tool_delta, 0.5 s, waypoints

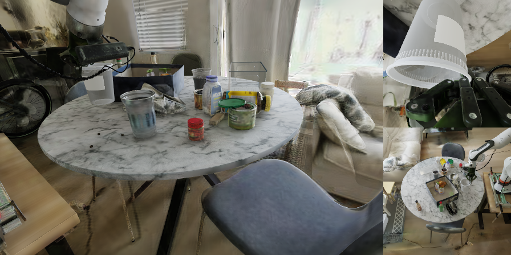R -387 92 668, -54 71 46, -64 1 -77, 6. Camera 268, -2 45 89, 100 5 0

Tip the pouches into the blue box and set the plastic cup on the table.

R523522524503503492494
